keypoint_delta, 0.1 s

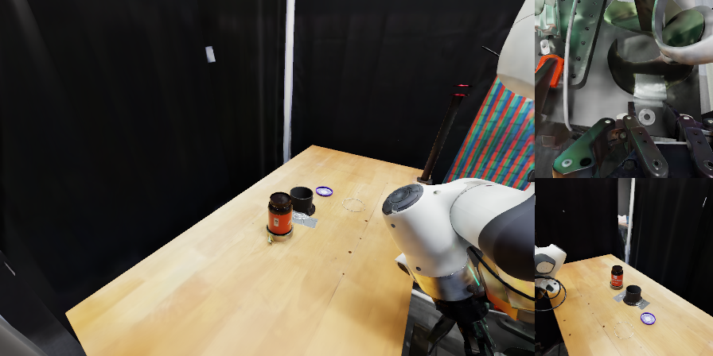R 399 478 183, 53 79 -32, -51 -1 -86, 34. Camera 478, -1 50 87, 100 1 0

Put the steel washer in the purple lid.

R499505500500501504501502503
